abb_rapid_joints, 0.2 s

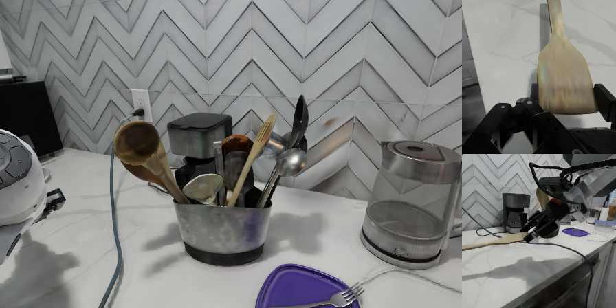R joints 1 -38 2 -163 65 124 62, 363 171 123, 19 75 -63, 98 -19 6, 60. Camera 224 -418 436, 78 50 -38, 54 -84 -2
MoveAbsJ [1.0,-37.8,2.0,-163.5,65.0,124.2,61.9], vmax, fine, tool0;
g_MoveTo 59.7;

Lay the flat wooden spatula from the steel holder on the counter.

MoveAbsJ [4.3,-27.6,0.5,-162.6,76.3,126.4,51.6], vmax, fine, tool0;
g_MoveTo 20.3;
